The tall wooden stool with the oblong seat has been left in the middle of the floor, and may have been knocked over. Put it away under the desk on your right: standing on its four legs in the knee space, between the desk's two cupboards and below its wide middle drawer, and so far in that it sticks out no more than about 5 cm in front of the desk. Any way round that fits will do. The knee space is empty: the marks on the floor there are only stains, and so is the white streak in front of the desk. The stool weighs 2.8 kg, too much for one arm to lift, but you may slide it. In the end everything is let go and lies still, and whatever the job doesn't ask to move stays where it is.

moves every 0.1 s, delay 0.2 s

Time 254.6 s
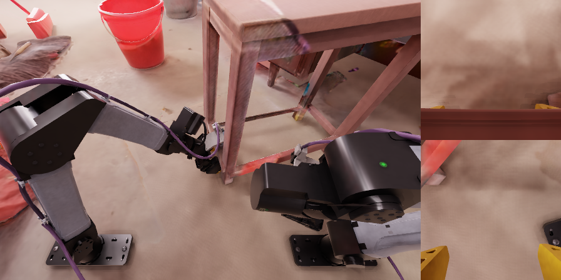C551 R537605290497594534591517463069 L508638341569571515525496403069

L544452515517506483500
L547451515517506483500
L552451515517505482500
L550450514517505482500
L553449513518505481500
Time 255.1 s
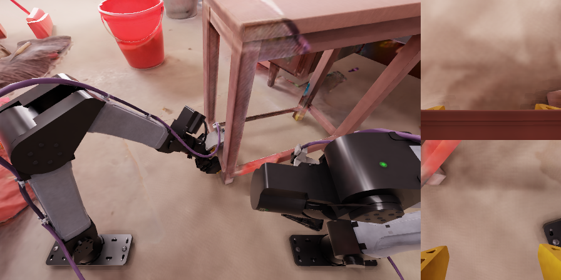C551 R537605290497594534591517463069 L508638341568572514525495403069

L556447514518506479500
L552449514518505480500
L551450514517506480500
L553450513517505480500
L551448513517506480500
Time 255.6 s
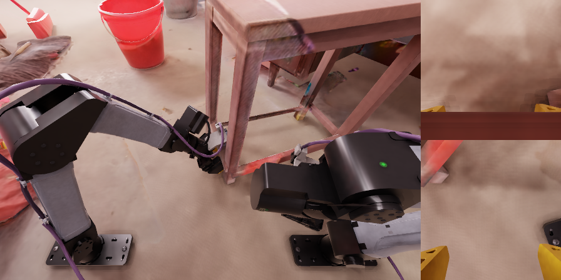C551 R537605290497594534591517463069 L509638341567573515525496403069

L549448512517506479500
L550447511517505479500
L552447511517506479500
L550447511517505479500
L550447511517505479500
L553444511518506478500
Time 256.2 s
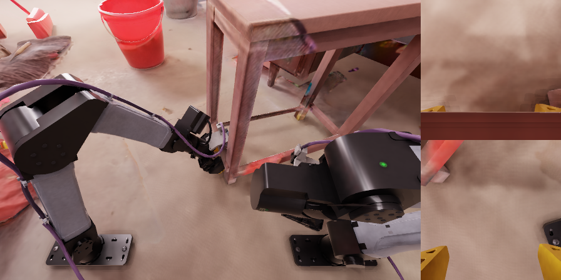C551 R537605290497594534591517463069 L510638341566573515526496403069

L551446511517506478500
L549446511517506479500
L548445511517506479500
L547445511517506479500
L546444510517506479500
L546444510517506479500
L545444510517506479500
L545443510517506479500
L544443510517506479500
L500500500500500500500
hold
L502498500
L503498500
L507490499503502495500
L512484499506503491500
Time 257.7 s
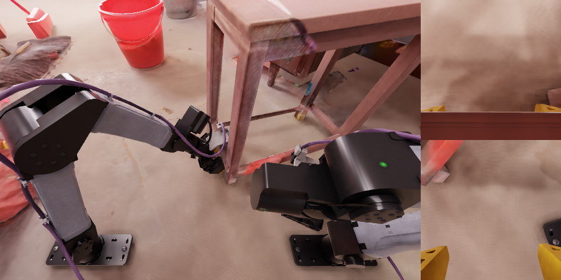C551 R537605290497594534591517463069 L510638341566574515526496403069

L519479499508504487500
L524473499511505483500
L531468499513507480500
L536463499515508477500
L542458499516509475500
L548453499518511472500
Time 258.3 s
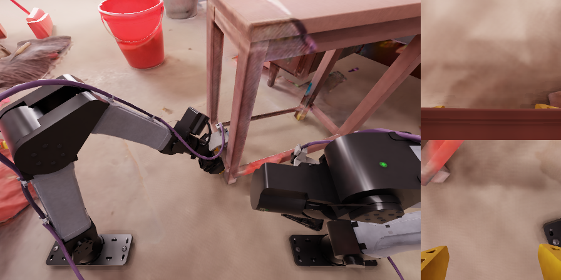C551 R537605290497594534591517463069 L511638341569570517526498404069

L551454499517511474500
L553455499517511475500
L558453497518512475500
L558454498517511476500
L556452497517510477500
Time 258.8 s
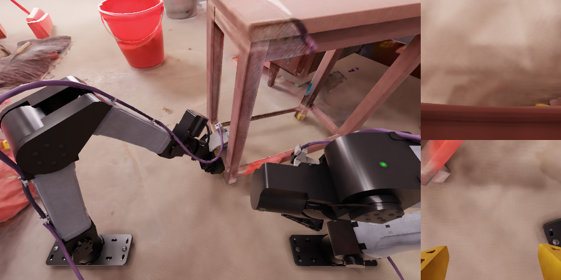C551 R537605290497594534591517463069 L512638342572567519528498404069

L557452497517510477500
L556452497517510477500
L558449496518511477500
L555452497517510478500
L555451497517510478500
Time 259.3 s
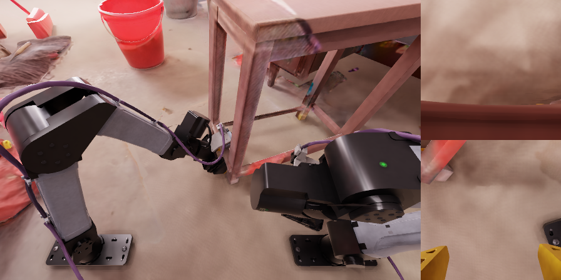C551 R537605290497594534591517463069 L514638342573566520528498404069

L559452498517509478500
L561449496517511477500
L558451498517510478500
L556448495517511477500
L554450497517510478500
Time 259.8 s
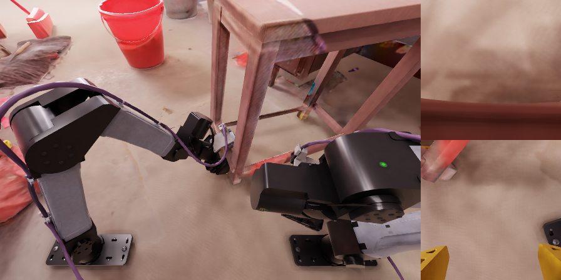C551 R537605290497594534591517463069 L516637341573565520529498404069

L556450497516509478500
L555451498516510478500
L554451498516510478500
L556450498517510478500
L560450497517510477500
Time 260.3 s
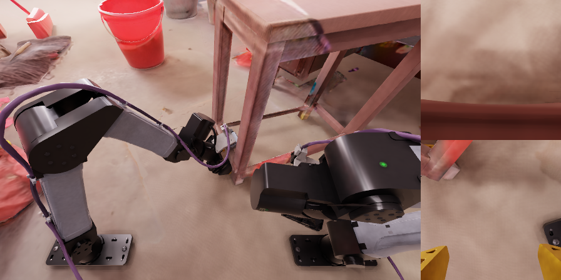C551 R537605290497594534591517463069 L518637341574564521529497404069

L557451499517510478500
L554451499516510479500
L557450498518511478500
L554452499517510479500
L555452498517509478500
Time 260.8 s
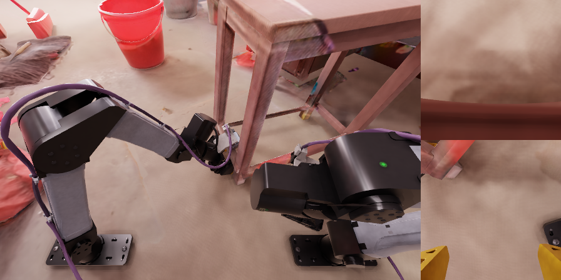C551 R537605290497594534591517463069 L519637341574563521529497404069

L559452499517509478500
L559452498517509478500
L560451497517510478500
L556451498517509478500
L560448496518510477500
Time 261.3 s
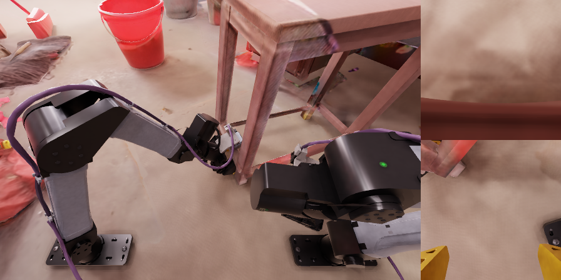C551 R537605290497594534591517463069 L521637341575563521530497405069

L556452498517509478500
L554451498517508478500
L557449496518509478500
L553450497517508479500
L558448495518510477500
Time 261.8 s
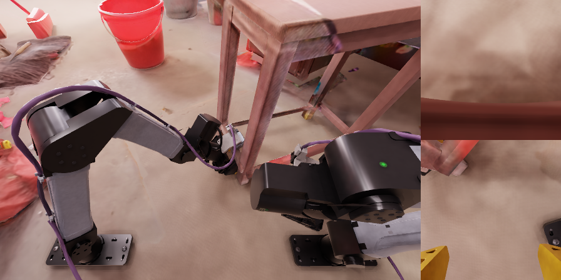C551 R537605290497594534591517463069 L522637341575562521530497405069

L553451498517508479500
L559449496518510477500
L555451498517509479500
L556451498517508478500
L557451498517508478500
L558452498516507478500
L551450497516508479500
L557448497518509478500
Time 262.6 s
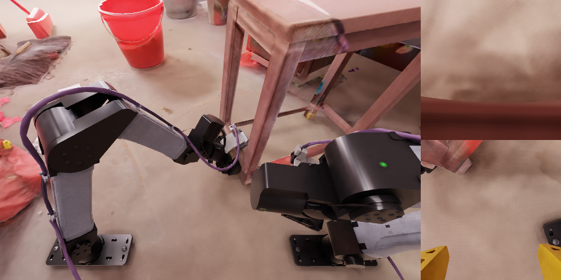C551 R537605290497594534591517463069 L525637341576561522530497405069

L553451497517508479500
L555451498516507479500
L500500500500500500500
L500500500500500500500
L500499499
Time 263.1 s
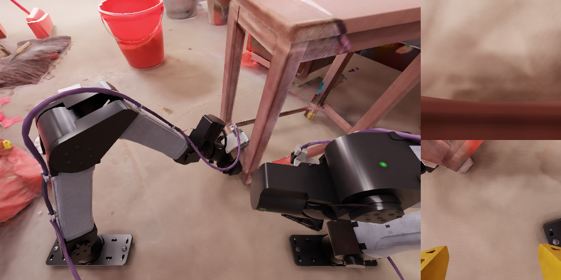C551 R537605290497594534591517463069 L526637341576561522530497405069

L500498499
L499498499
L498497499
L498497498
L499489497502502498500
L502481496504503496500
L507475495506505495500
L510469494508506493500
L516463494509507491500
L521457493511508489500
L526452493512509487500
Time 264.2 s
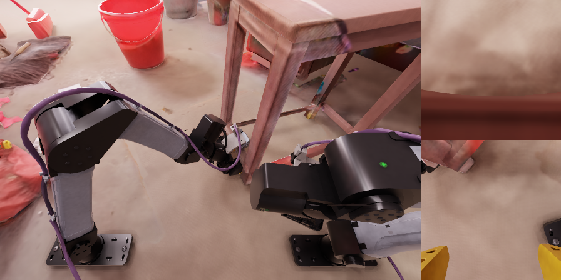C551 R537605290497594534591517463069 L526637341575562522530498405069

L532447493514510485500
L535448493514510485500
L539448494514510485500
L542449494513510485500
L545448494514509484500
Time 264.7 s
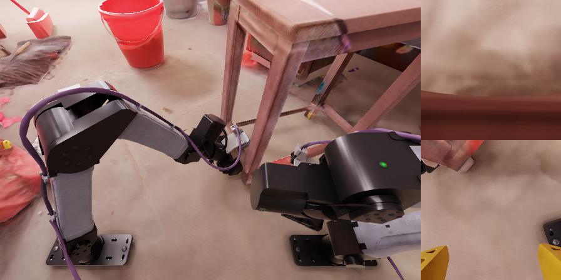C551 R537605290497594534591517463069 L526637341574563522530498405069

L548447494514509483500
L551447494514509482500
L550447494514509481500
L554445493515510480500
L552446494515510481500
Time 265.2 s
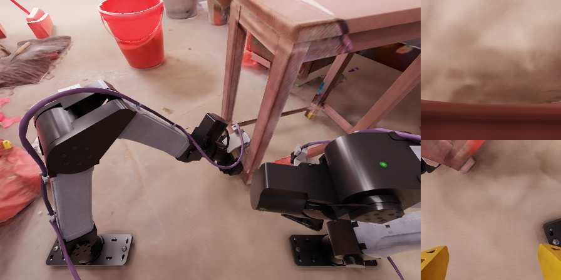C551 R537605290497594534591517463069 L526638341573565522531498405069

L553444493516510479500
L550446495515510480500
L547446495515510480500
L552444494516511479500
L549446495515510480500
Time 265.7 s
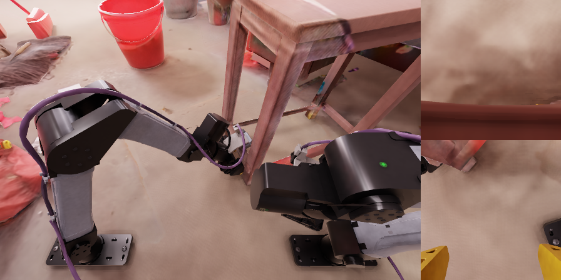C551 R537605290497594534591517463069 L526638341572566522531498405069

L547446495515510480500
L548444494515509479500
L549444494515510479500
L549445495515509479500
L549445495515509479500
L549445495515509479500
L549445495515509479500
L549445495515509479500
L549445495515509479500
L549445495515509479500
L549445495515509479500
L548445494515509479500
L548445495515509479500
L548445495515509479500
L548445495515509479500
L500500500500500500500
hold
L501498499
L501497498
L500497498
L501497498
L501486495503502495500
L504477494505504491500
L509470493508505487500
L513462491510506483500
L519456491511508480500
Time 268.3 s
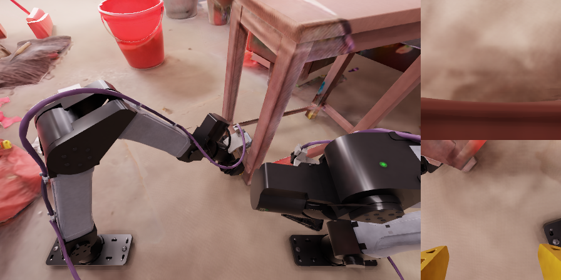C551 R537605290497594534591517463070 L526637341572565522531498405069

L525450490513510477500
L531445489514511475500
L537439488515513472500
L541441489514512473500
L542444488513511475500
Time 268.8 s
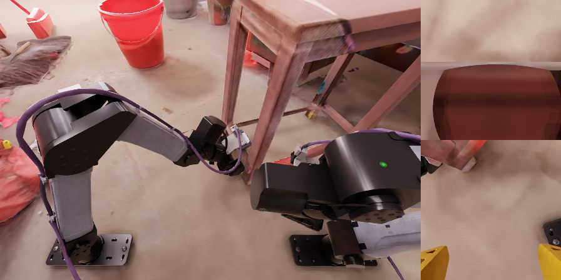C551 R537605290497594534591517463070 L526636341577559525530501405069

L547445489513511475500
L548445490513511475500
L549446490513511475500
L548445490513511476500
L547445490514511477500
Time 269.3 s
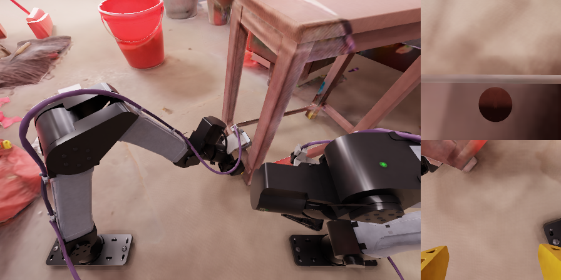C551 R537605290497594534591517463070 L527636341577558525531500405069

L546445490514511477500
L547445490514511477500
L547445490514511477500
L548445491514511477500
L548445491514512478500
L548445490514512478500
L548444490515512478500
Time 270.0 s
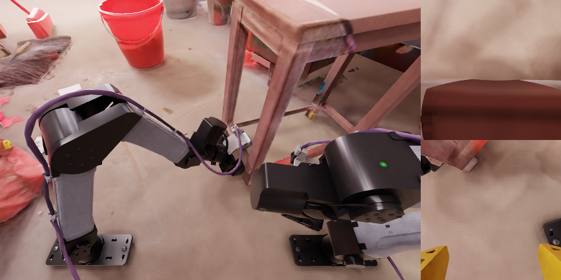C551 R537605290497594534591517463070 L528636341578558526532499405069

L548444490515512478500
L548444490515512478500
L500500500500500500500
hold
L502499499
L503498498
L503497498
L504491496502502497500
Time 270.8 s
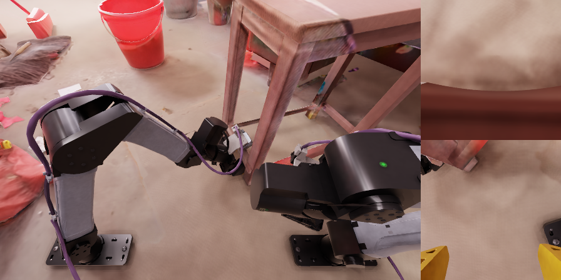C551 R537605290497594534591517463070 L528637341577558525532499405069

L506485494504504495500
L509480492505505493500
L513475491506507492500
L517471490507508490500
L521467489508509489500
L527463488510511487500
L532459487511512485500
L536460487511512485500
L541462488511512485500
L547462489511511485500
L551463489511511485500
L555462489511510484500
L561460486511511484500
L563460489511509484500
L562461489511509484500
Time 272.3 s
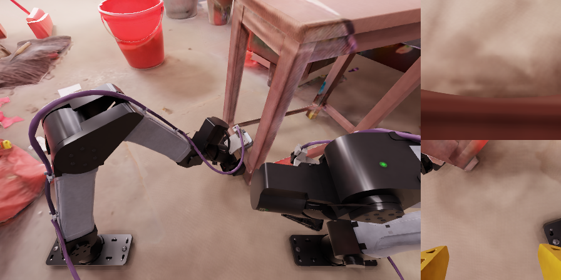C551 R537605290497594534591517463070 L529637341577559525532498405069

L558462491512508484500
L558462492512508483500
L557461492512508483500
L557458489513508482500
L561459492513507482500
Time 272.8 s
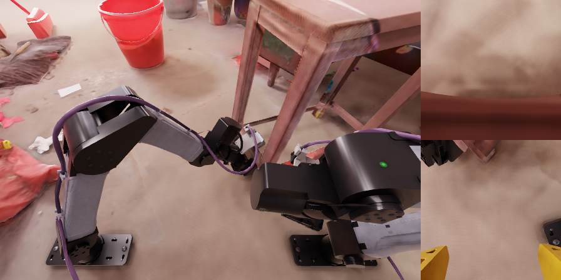C551 R537605290497594534591517463070 L537637341577559525533497406068

L561457489514508482500
L564458492513507482500
L561460492513506482500
L500500500500500500500
L500500500
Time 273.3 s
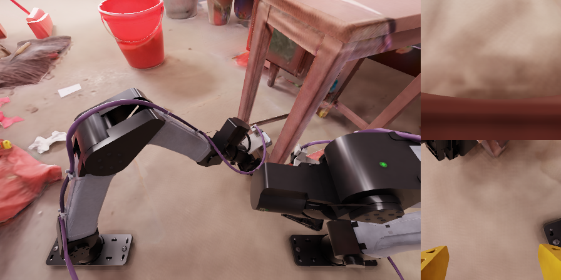C551 R537605290497594534591517463070 L542637341577559525533497406069

L500499497
L496499498
L497500498
L497492496502502498500
L500485494504503496500
L504481493505504494500
L507475491507505492500
L512470490508506490500
L516465489509506489500
L521461488510507487500
L528458488511508485500
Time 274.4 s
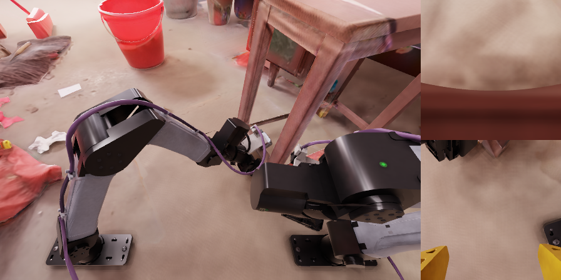C551 R537605290497594534591517463070 L542637341577559525533498406069

L531459488511507485500
L536460489511507485500
L542461490510507485500
L547462491510507485500
L552462491510506485500
L560462490510507484500
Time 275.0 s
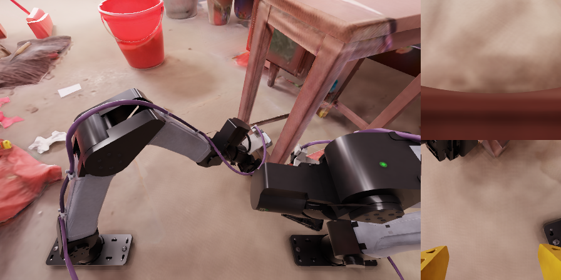C551 R537605290497594534591517463070 L542637341577559526533498406069

L560462491510506484500
L567460487511507483500
L561462492511506483500
L553463491512506483500
L546463495512505484500
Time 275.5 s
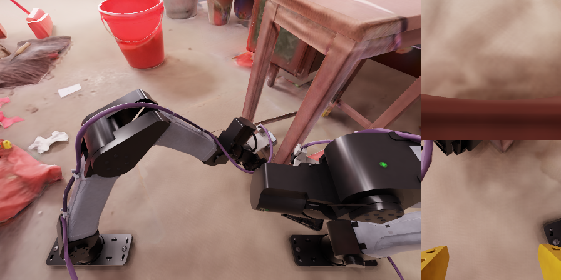C551 R537605290497594534591517463070 L548637341576560525534497406068

L551461495512505483500
L554462497512504483500
L559460495512504482500
L561460497512503482500
L556462495512503483500
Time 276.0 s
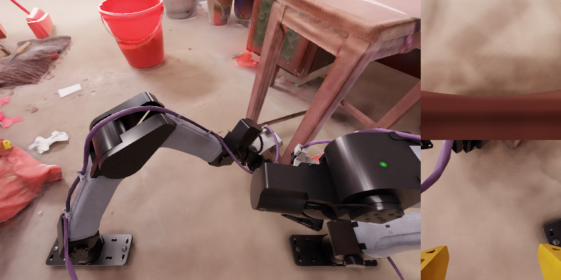C551 R537605290497594534591517463070 L551637341576559525534496406068

L551462493512504483500
L554463496512503483500
L554461494513504482500
L556463497513503482500
L548464495513504483500
